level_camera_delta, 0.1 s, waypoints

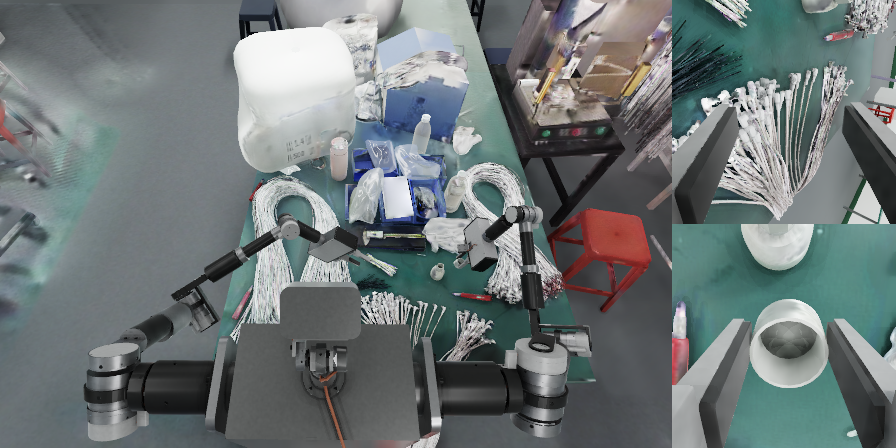R 428 1203 637, -26 96 0, 1 0 100, 29. L 82 1143 607, 79 60 -13, 59 -80 -11, 43. Camera 1301, 0 84 55, 100 0 0

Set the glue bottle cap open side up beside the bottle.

R502505500500500493495 L491499503501500503501
